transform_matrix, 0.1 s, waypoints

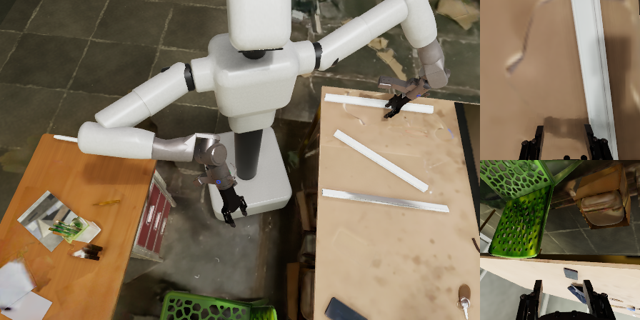R 403 -137 165, 67 18 -72, -55 77 -31, 54. L 44 632 38, -10 -18 -98, -88 48 0, 53. Camera 616 -180 1151, -39 9 -92, 22 98 0
right matrix: -0.503 -0.551 0.666 0.403 -0.608 0.773 0.181 -0.137 -0.615 -0.314 -0.724 0.165; gripper: 0.054
left matrix: -0.472 -0.876 -0.103 0.044 -0.857 0.483 -0.182 0.632 0.209 0.003 -0.978 0.038; gripper: 0.053

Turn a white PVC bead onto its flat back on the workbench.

right matrix: -0.504 -0.554 0.663 0.403 -0.612 0.771 0.178 -0.137 -0.610 -0.316 -0.727 0.165
left matrix: -0.670 -0.742 -0.031 0.153 -0.739 0.670 -0.066 0.569 0.069 -0.021 -0.997 0.030; gripper: 0.054
